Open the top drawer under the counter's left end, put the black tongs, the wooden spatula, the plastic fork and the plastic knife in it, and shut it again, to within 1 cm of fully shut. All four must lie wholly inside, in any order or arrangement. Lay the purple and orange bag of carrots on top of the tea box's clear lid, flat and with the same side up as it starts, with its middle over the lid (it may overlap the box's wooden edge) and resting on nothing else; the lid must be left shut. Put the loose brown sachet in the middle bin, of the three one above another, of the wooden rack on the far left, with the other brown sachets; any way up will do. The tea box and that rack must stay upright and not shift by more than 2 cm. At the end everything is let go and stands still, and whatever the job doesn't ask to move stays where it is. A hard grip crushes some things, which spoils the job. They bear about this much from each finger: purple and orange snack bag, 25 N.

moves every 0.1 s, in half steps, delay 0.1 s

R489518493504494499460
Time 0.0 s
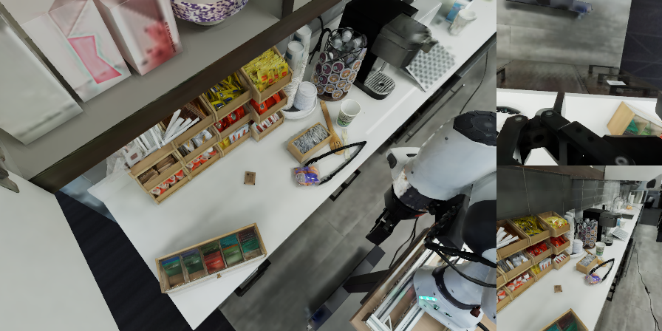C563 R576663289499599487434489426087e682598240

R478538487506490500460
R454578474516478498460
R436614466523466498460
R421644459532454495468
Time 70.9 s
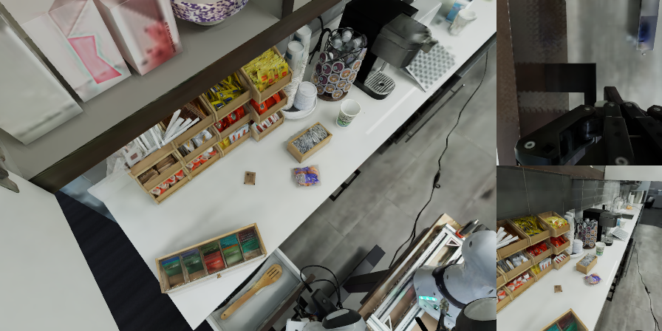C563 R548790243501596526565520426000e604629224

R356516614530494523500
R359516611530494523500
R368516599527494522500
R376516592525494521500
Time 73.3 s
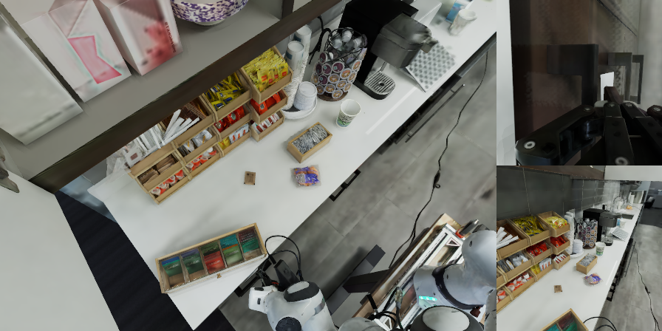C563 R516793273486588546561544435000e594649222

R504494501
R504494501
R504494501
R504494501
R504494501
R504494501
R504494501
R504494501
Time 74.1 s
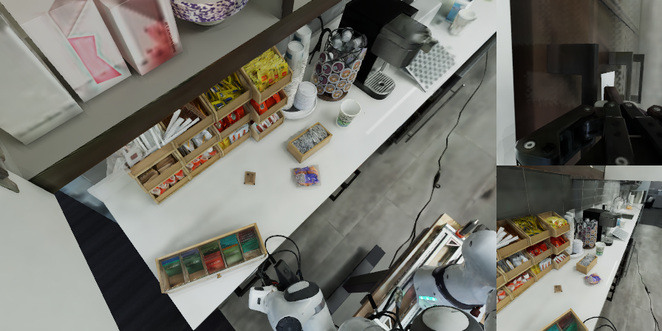C563 R515793273485588546561544435000e594648222

R504494501
R519478493498504501500
R531462486496506501500
R549424478491512505500
R565392468488516507500
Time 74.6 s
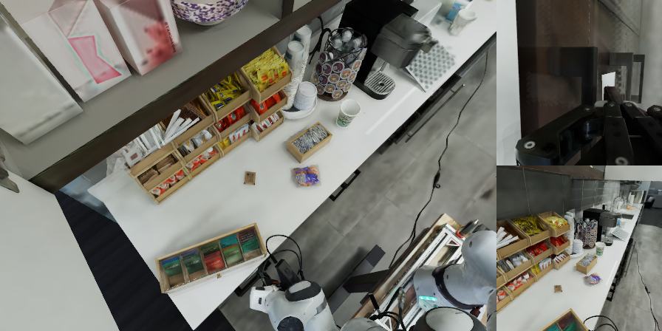C563 R517789273484587546560545434000e597644222

R564356464480522509500
R560332461476526509500
R553318470470530511500
R550312480469532509500
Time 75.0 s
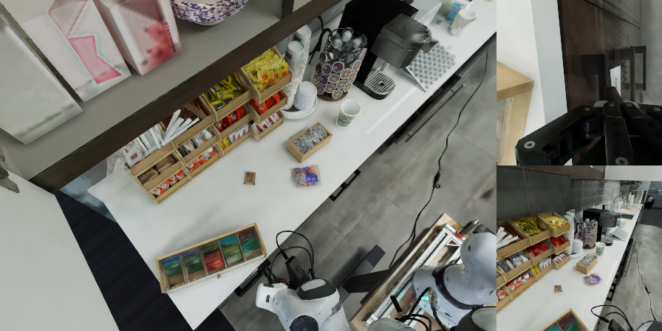C563 R519766272481589542551545427000e607627225

R559330517467534508540
R567348550467532508540
R579400593465532509540
R584442620465532510540
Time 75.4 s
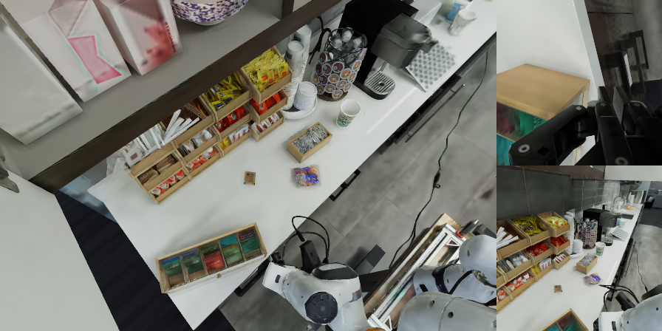C563 R524742282480592533535538414021e619608239

R582480636466530512540
R570496645468528516540
R559502645468526518540
R533498597478518515538
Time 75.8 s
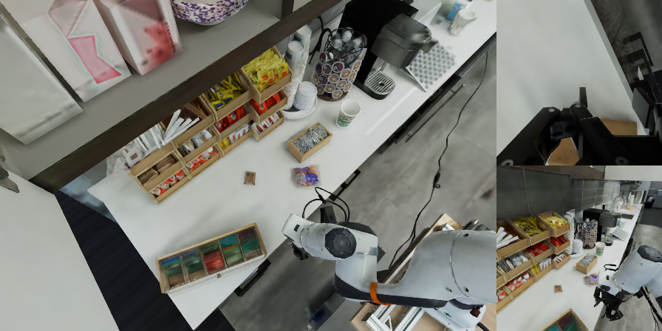C563 R538741307480595522517525405059e625601257

R523494592480516516529
R507492553485510512520
R515498577483514512510
R525502610482518515500
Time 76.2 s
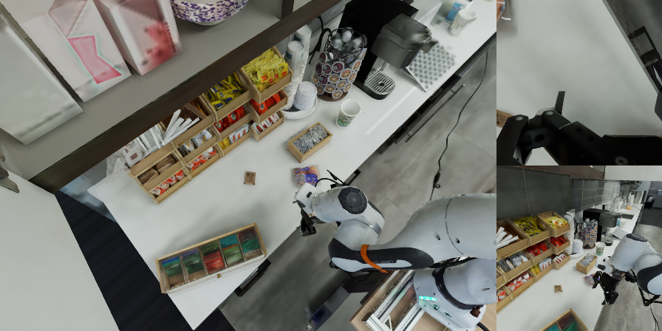C563 R545742323475596515506517402087e627600271

R531504644478520516500
R535504666478522516500
R531510661478520515500
R521516650477516513500
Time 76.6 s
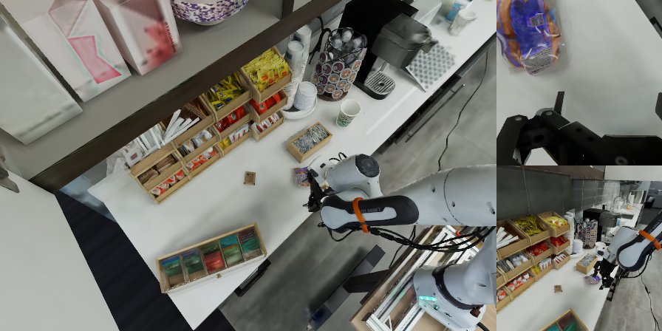C563 R554740346470595512494510401087e628601279

R505534619480512509500
R494548596483508506500
R480560556487504505500
R469566526488500502500
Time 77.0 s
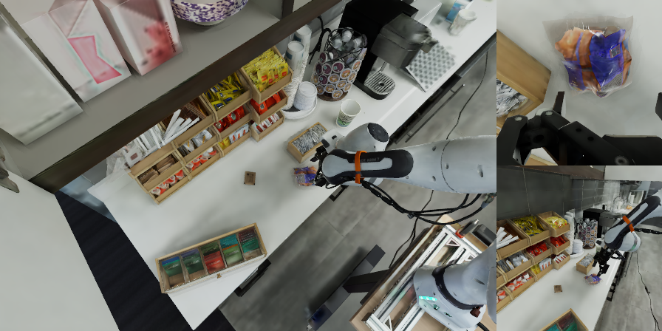C563 R561742365467594509486505401087e627604288

R461554504490498502500
R459540494492498503500
R462524490492498503500
R468516493493498505500
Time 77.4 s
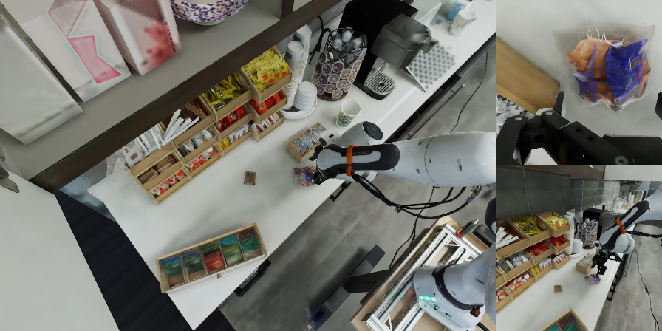C563 R560747366467594508487503401087e624607292

R470512494492498503500
R472514493492498503500
R476514494494498502500
R483514495
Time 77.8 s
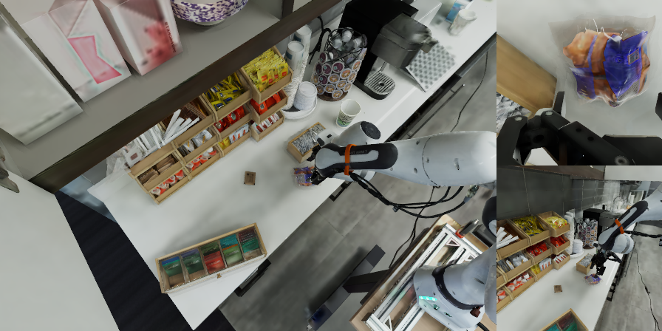C563 R557748365466594506488502401087e623608292

R492510496
R497504499
hold
R502496499
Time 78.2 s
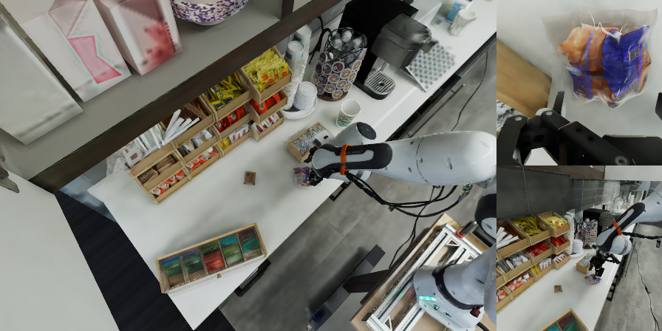C563 R556750365466594505488500401087e622609293

R502494499
R501496497
R501496497
R501496497
R501496497
R501496497
R501496497
R502502495
R502508493
R502518493
R504528494
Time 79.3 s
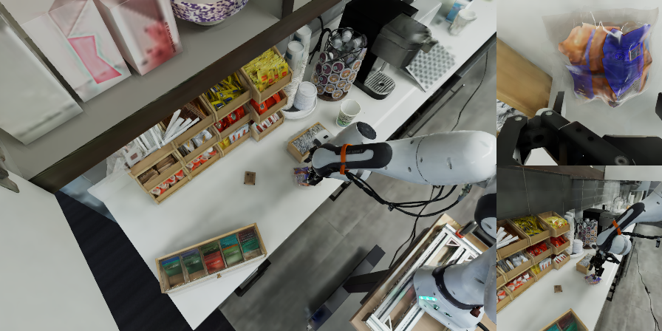C563 R556750365465594504488500401087e622610294

R506538498
R507544502
R508546505
R505544509
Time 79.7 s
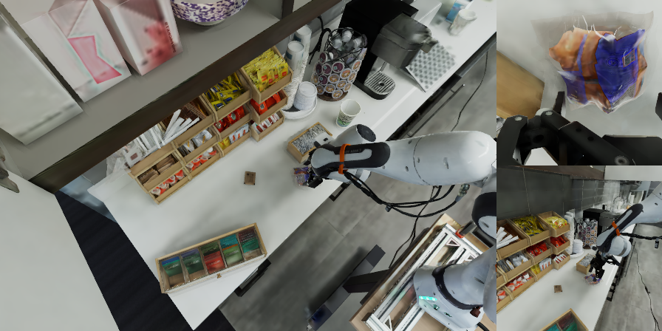C563 R556753363465594502488498401087e621610295

R500540513
R499536515
R498534518
R501536515
